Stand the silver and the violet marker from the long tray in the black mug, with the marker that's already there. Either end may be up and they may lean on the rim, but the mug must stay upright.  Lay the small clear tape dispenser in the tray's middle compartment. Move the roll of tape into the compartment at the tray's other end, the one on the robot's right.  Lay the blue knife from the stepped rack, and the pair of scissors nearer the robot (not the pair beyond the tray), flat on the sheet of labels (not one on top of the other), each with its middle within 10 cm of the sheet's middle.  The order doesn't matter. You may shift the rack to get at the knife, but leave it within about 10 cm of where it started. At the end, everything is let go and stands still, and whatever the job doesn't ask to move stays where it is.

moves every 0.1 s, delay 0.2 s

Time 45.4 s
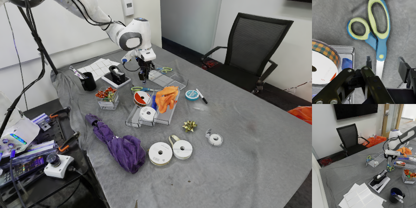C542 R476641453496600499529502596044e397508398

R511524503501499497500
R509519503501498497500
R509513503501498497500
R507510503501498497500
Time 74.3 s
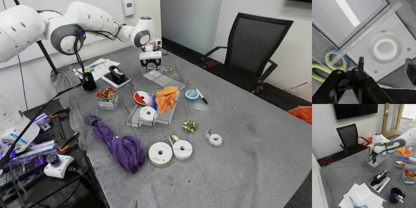C542 R484647498503599510400503502065e405545408

R497505492494506500500
R496506494495504500500
R497507495496502501500
R497508496497500501500
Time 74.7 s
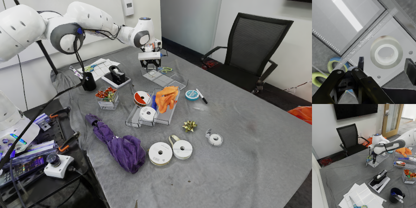C542 R485648497505600506400504509065e404545409

R498510497497500501500
R498511498
R498513499
R498514499
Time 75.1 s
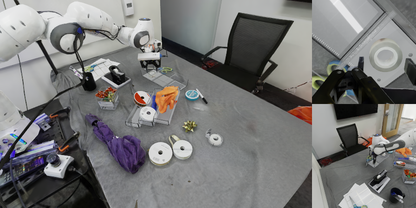C542 R485649496505600505401504510065e404546409

R499512500
R500509501
R501507502
R501505503
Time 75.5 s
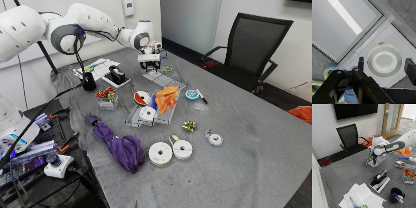C542 R484652495504600504401503510065e404547409

R501505503
R503503503
R505500503
R506500503
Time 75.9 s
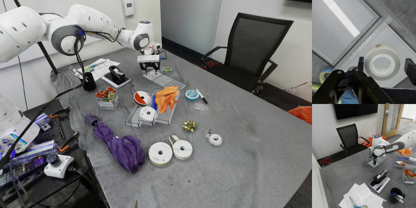C542 R483653495503600503401503510065e404548409

R505499502
R505499502
R504496501
R504493502
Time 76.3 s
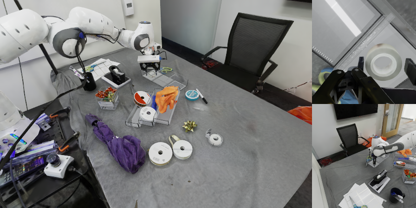C542 R483654495503600503401503510065e403550410

R503492502
R501494501
R499497500
R498498499
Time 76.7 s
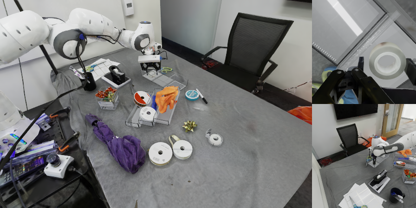C542 R484654496504600503401504510065e403551410

R497499499
R497499499
R498499499500500500460
R498499499500500500460
R498499499500500500460
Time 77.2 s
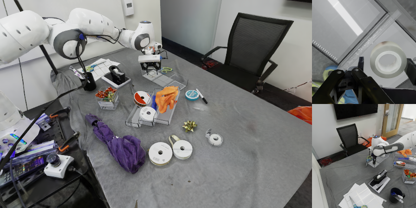C542 R485653496504600503401504510064e403551410

R498499499500500500460
R498499499500500500460
R498499499500500500460
R499499499500500500460
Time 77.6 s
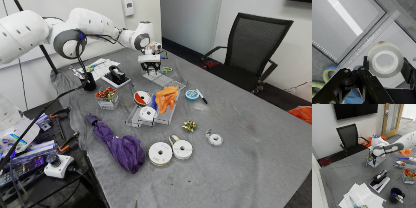C542 R484653496504600503401504510052e403551410

hold
hold
R502500500
R503501500
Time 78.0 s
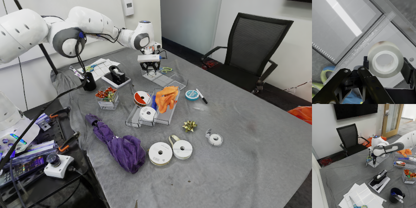C542 R483653495504600503401504510052e403550410

R502492499
R500484499
R499468499
R498455499
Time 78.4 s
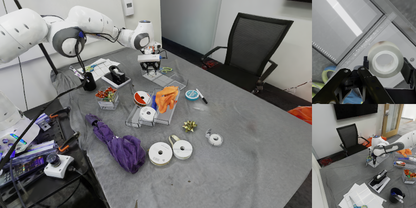C542 R484652495504600503401504510052e404548410

R502446494
R505442489500501501490
R512457477500503501490
R519473468501504501490
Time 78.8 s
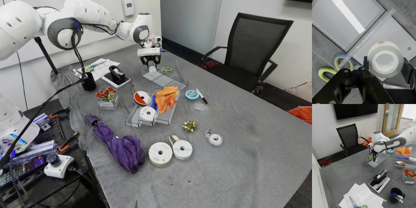C542 R486640496507600504401506510052e404540408

R523487463501505501490
R526497464502505501490
R528500467504504500490
R529501471504504499490
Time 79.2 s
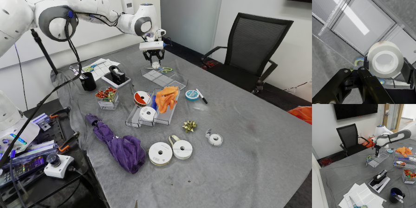C542 R494630486508600504401507515052e406532403

R519500482504502500490
R520499483504501500490
R523498482504501500490
R528497477505501499490
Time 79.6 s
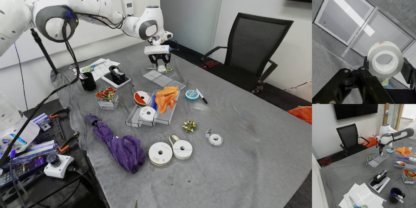C542 R502631477510599505403509521052e408530399

R523498483504501500490
R525499481504501500490
R527500481504501499490
R532500479504501499490
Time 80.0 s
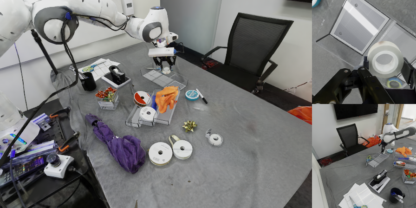C542 R510630468512599507404509525052e411530394

R533510479504500499490
R533520481505500499490
R526533491504499499490
R519541501504499499490
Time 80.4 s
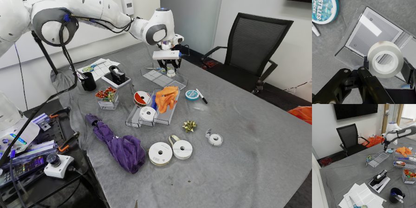C542 R517630459512599508405510529052e413531391

R514538508504498499490
R511533512503498498490
R511527512503498498490
R511522512503498498490
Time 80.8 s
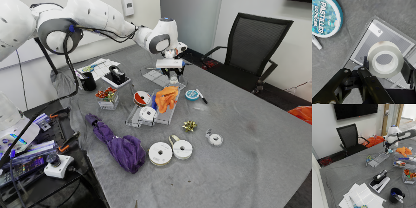C542 R520640455512599509405509530052e415537389

R511516511502497498490
R510514510502497498490
R509513509502497498490
R509512508502498498490
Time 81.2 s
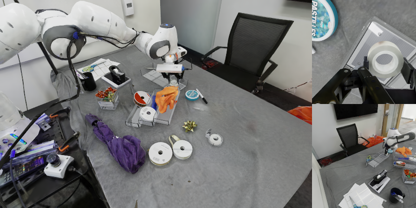C542 R520645455512599510405509530052e416541390

R508512508502498498490
R508513507502498498490
R507513507501498499490
R506512506
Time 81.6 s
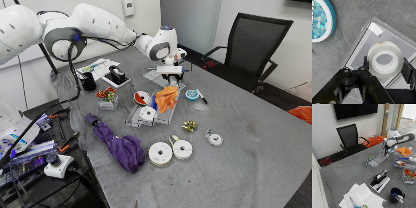C542 R520648456513599510405509530052e416543390

R507510507501498499490
R508507507502498498490
R509506507502498498490
R508505507502498498490
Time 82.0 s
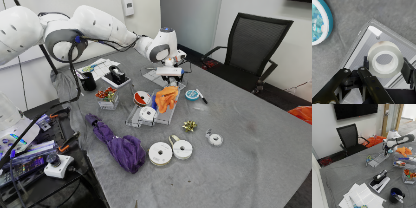C542 R519650455512599510405509530052e416544390

R508505507
R509503507
R511498507
R511493505
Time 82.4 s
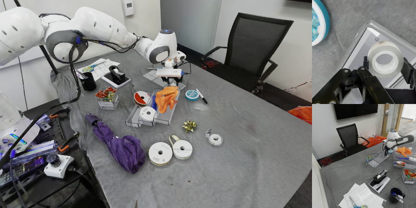C542 R519652456512599510405508529052e416545390

R509493503
R506494501
R503495500
R501497500
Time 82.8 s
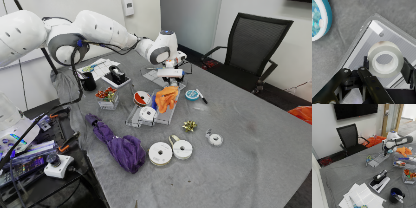C542 R521652457513598512405510528052e416548391

hold
hold
R498500499
R498500499
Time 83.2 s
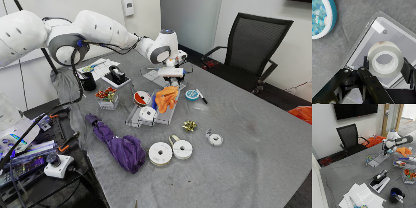C542 R522651457514598512405510529052e416548391

R498500499
R498500499
R498500499
R498500499
R498500499
R498500499
R498500499
R498500499
R498500499
R498500499499500501514
R498500499499500501511
R499500499499500501511
R500499500500500500505
hold
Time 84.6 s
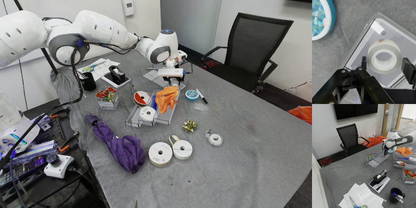C542 R522651457514598512405510528060e416548391

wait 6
R499490500
R498481499
R497466498
R495454497
